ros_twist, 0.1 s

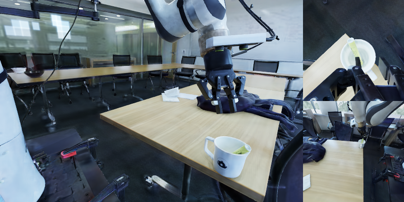R 506 -180 191, -16 -43 -89, -84 53 -10, 37. Camera 81 -368 345, 60 74 -31, 78 -62 3

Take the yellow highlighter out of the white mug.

twist: {linear: {x: 0.007, y: -0.035, z: -0.046}, angular: {x: -0.12, y: 0.14, z: 0.30}}
gripper: {position: 0.037}
